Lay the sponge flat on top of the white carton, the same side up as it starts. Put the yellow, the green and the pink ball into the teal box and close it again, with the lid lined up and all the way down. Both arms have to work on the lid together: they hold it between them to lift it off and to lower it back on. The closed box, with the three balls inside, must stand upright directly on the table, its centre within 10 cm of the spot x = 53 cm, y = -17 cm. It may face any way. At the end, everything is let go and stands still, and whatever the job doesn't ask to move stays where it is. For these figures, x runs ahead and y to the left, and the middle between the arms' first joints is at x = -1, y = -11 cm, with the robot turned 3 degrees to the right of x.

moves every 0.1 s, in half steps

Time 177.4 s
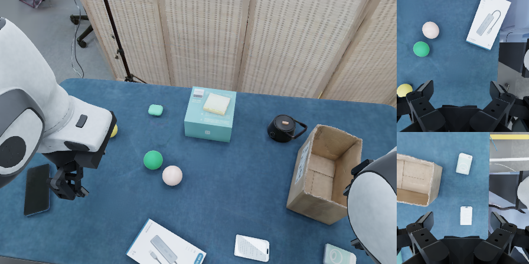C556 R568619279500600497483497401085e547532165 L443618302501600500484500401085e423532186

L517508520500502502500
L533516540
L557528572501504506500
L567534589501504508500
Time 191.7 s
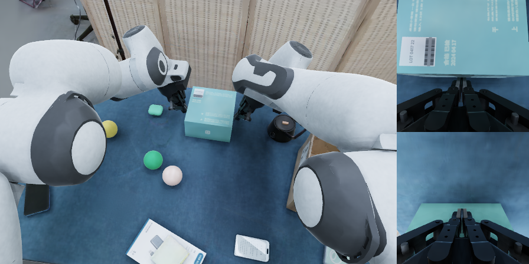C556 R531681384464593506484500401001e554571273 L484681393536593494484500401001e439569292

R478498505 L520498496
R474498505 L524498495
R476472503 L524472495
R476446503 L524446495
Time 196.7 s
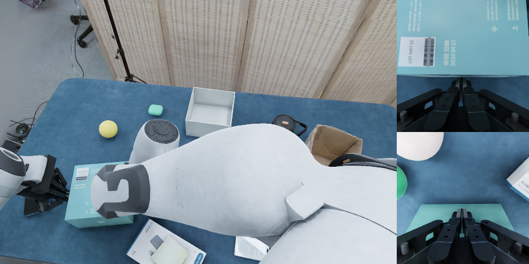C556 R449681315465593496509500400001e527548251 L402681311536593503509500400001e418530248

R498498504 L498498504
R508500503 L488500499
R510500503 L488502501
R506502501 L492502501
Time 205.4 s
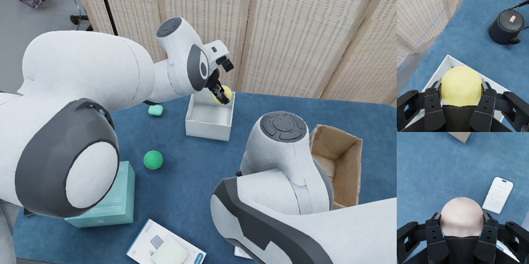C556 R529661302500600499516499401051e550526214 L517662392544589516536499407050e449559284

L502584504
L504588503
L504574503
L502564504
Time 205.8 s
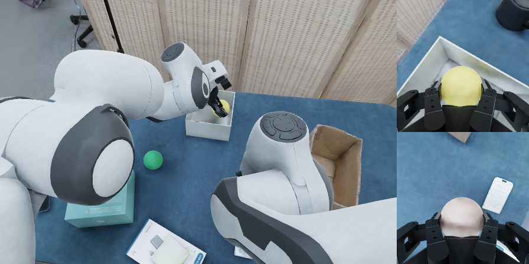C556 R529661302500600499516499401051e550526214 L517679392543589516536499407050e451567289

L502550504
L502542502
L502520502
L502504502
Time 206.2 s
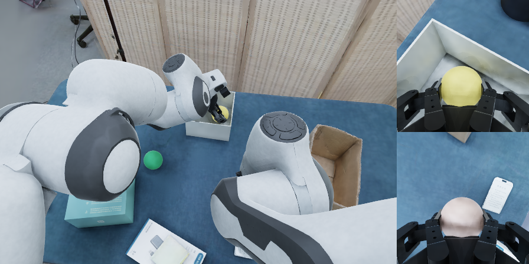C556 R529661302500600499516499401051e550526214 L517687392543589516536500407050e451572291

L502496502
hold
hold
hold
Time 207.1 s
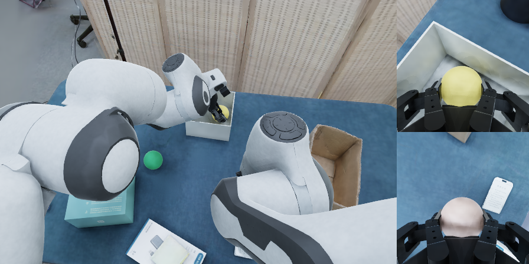C556 R529661302500600499516499401051e550526214 L517686392544588516536499407053e451571291

L500476500500500500523
L500460500500500500516
L498426498500500500507
L496408497
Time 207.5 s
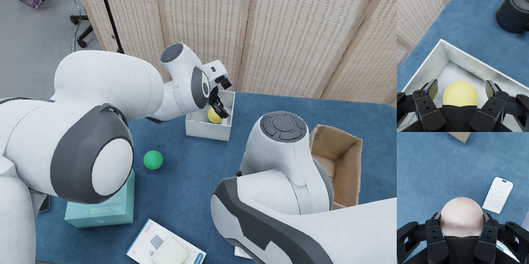C556 R529661302500600499516499401051e550526215 L518675393545588517536500407073e450565288

R491498527500488500490 L464420470499506508500
R482498555500474500490 L435448443498512516500
R471498594500460500490 L406480421496516521500
R467498613498450500490 L403488417496518521500
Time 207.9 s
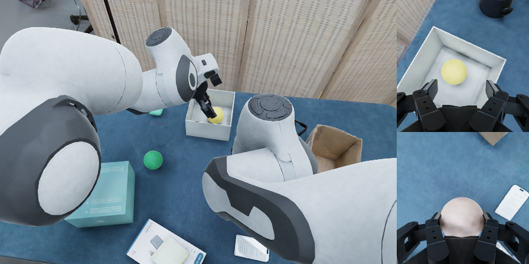C556 R525661316501600501538500408051e547529224 L504665381537592511526501403073e446551278

R461496626498444500490 L401492417497518523500
R459496626498444502490 L402490419499518522500
R459496624498444502490 L403488417499518522500
R463494623498444500490 L401488415498518520500
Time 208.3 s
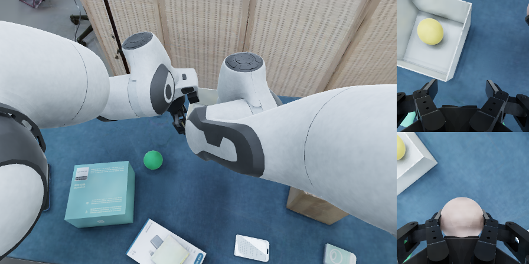C556 R517661342500600501573500432051e542538243 L484663364523597505512503401073e441539266

R461494626496444500490 L401490417498518520500
R459494626498444500490 L402492419498518520500
R462496621498446502490 L408510425497518523500
R466494615498448500490 L415524432497520523500
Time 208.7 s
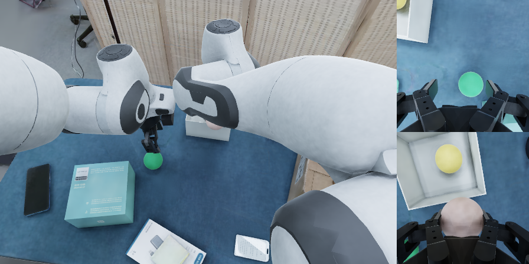C556 R510660368501600501595500468051e539552260 L464663347509600500497501400073e437532255

R472494588496460500490 L449544460498516518500
R478494567498472500490 L478548487502512516500
R489494529498486502490 L498530502501506510500
R497494508 L500510504
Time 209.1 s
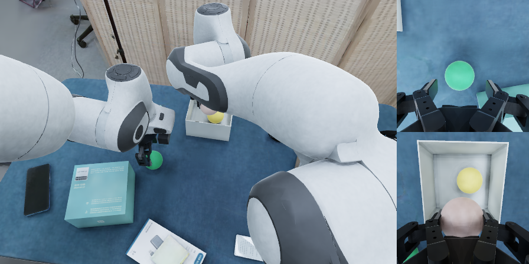C556 R506660379501600500599499485051e538564268 L460671343500600500489500401073e437533256

R502496496 L495492507
R500496498 L496496500
R498496496
R500496498
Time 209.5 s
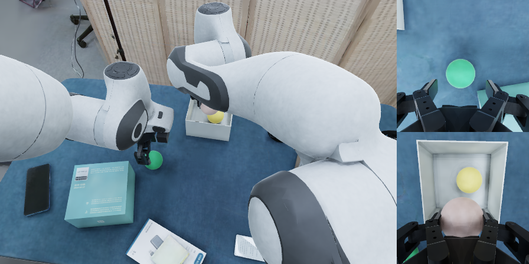C556 R506660379500600500599500484051e538564268 L459670343500600500490500401073e437533256

R500496498
hold
hold
hold
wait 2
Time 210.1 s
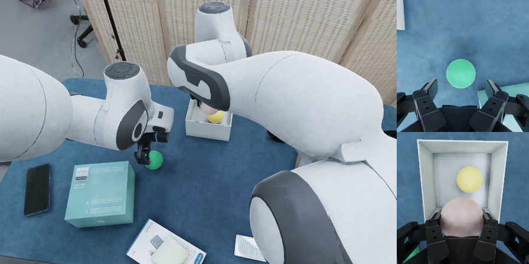C556 R506659379500600499599500485051e538565269 L459670343500600500490500401073e438534257

R498528500 L500526502500500500512
R498554500 L500550504500500500512
R497584504 L500570504500500500508
R499590506 L500566504
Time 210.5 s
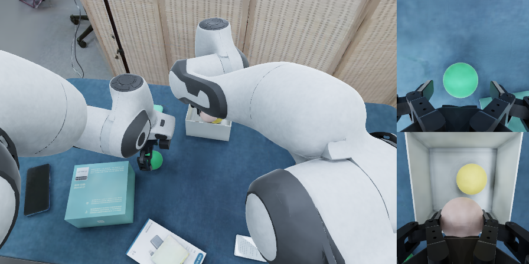C556 R506672378499600499599500485051e538569271 L459681344500600499490499401085e439537263

R501576506 L500552502
R500566504 L500546502
R500550504 L500524502
R501542506 L500506502
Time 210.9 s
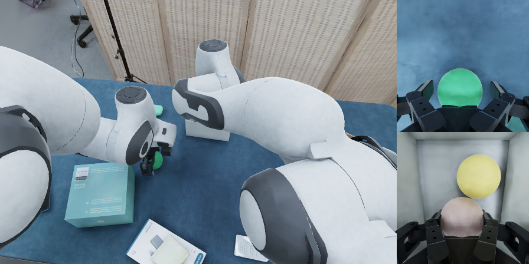C556 R506685378499600499599501485051e537575274 L459689344500600500490500401085e440541269

R501522506 L500492502
R500506504 L498496498
R500498504
hold
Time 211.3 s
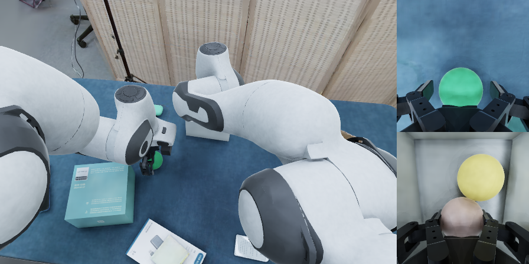C556 R506686379499600499599501485051e537576274 L459688344500600500490500401085e440541269

hold
hold
hold
hold
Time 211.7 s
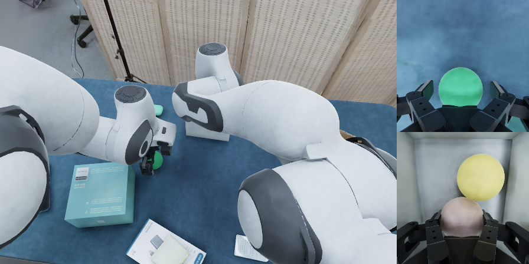C556 R506687379500600499599500485051e537576274 L459688344500600500490500401085e440541268

hold
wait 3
R500496500500500500523 L500500500500500500460
R500494500500500500523 L500500500500500500460
R500472498500500500523 L500498500500500500460
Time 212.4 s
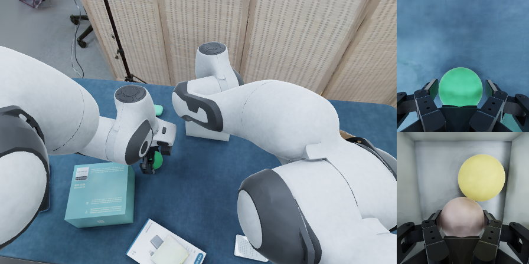C556 R506686379500600500599500485062e537575274 L459688344500600500490500401066e440541268

R500452498500500500515 L500498500500500500460
R501416494500500500507 L500498500500500500460
R501400488 L500500500500500500460
R509424442495518505500 L500474500500500500460
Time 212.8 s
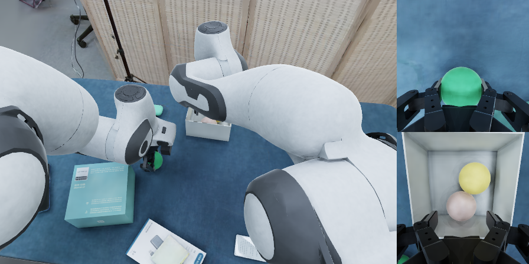C556 R506669378500600500598500482073e538566269 L459688344500600500490500401050e440540267

R518458399489538509500 L500448500500500500460
R526492368489544511500 L500406500503510506460
R524494368492546513500 L500390498506518513490
R522492364492546513500 L521400526509524521490
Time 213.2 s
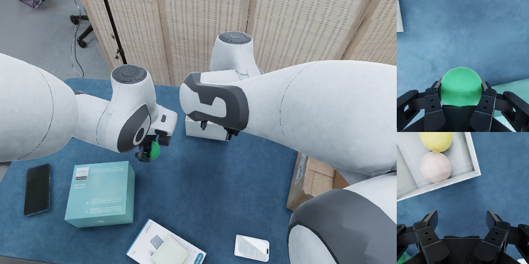C556 R511665353491599493587504450073e543548255 L459669345494600503480502402050e439534257

R524492366492546513500 L543418553509530527490
R524492366492548513500 L567458587509526525490
R522494366491548511500 L574484598509520521490
R522494366491546511500 L575502604506520517490
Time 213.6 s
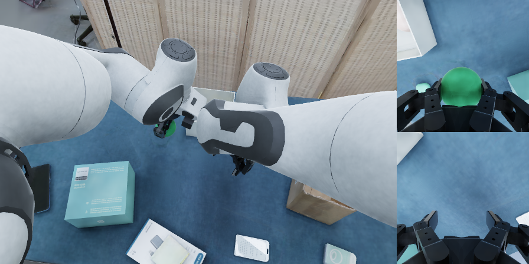C556 R516664326480598491563505422073e547534237 L473660361479597513461504408050e445537261

R522492368491546511500 L575500604506522519490
R524492368492546513500 L577494601508522519490
R524492368491546511500 L577494599508522519490
R523494372491544511500 L572498596506522519490
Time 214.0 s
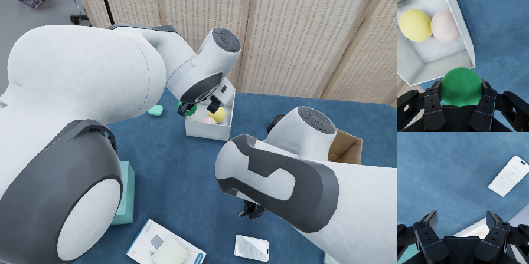C556 R521662299469595492532503405073e549526216 L489660381469592523445503416050e455550273

R521494379493542509500 L568498594506520519490
R517494407495534509500 L555498572506514513490
R514496432497524506500 L541498551503510510490
R505498471498512502500 L515496524501506506490
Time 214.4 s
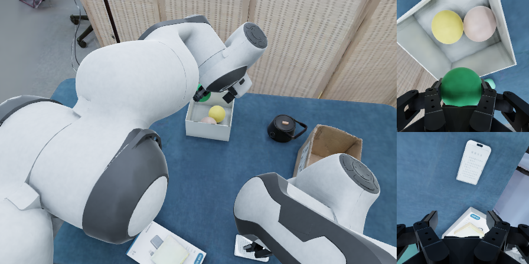C556 R524661282463593496510500401073e550524198 L499660394464589529437500422050e463562280

R501500490 L505496509
hold
hold
R502504496
R502504496
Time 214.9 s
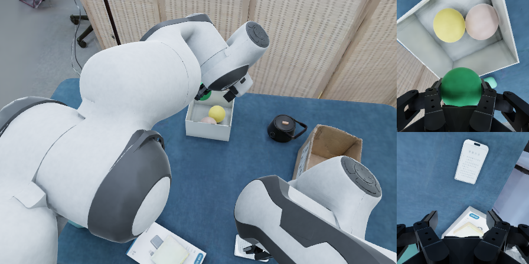C556 R524661282463593496509500400073e550524197 L499660395463588529437500422050e464563281

hold
hold
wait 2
L500526500
L498552498
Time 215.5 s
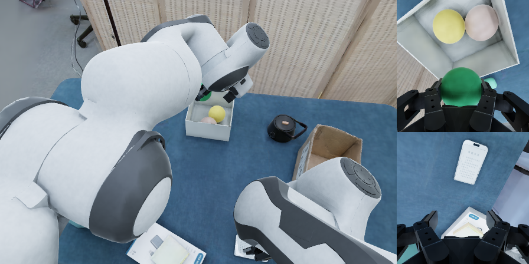C556 R524661282463593496510500400073e550524197 L499662395463588529437499422050e464564281

L498582500
L500588504
L502574504
L502564504
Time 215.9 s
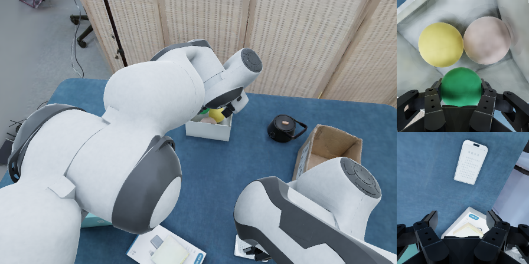C556 R524661282463593496510500400073e550524197 L499679394463588529437499422050e466572284

L500548504
L500542504
L500520504
L500506504
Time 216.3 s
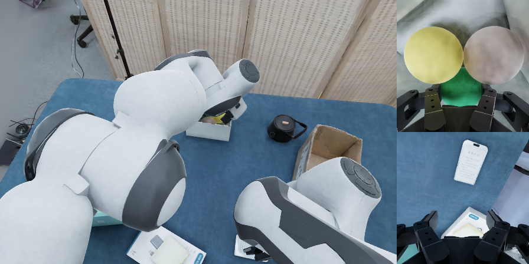C556 R524661282463593496510500400073e550524197 L499686395463588529437499422050e467576286

L500496504
hold
hold
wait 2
R500500500500500500460 L500498500500500500524
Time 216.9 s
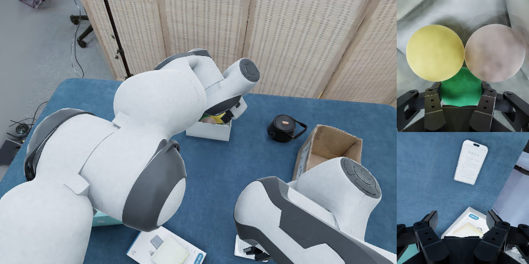C556 R524661282463593496510500400071e550524197 L499686395463588529437500422050e467576286

R500500500500500500460 L500494500500500500524
R500500500500500500460 L500474500500500500524
R500500500500500500460 L500452498500500500516
R500500500500500500460 L498420496500500500507
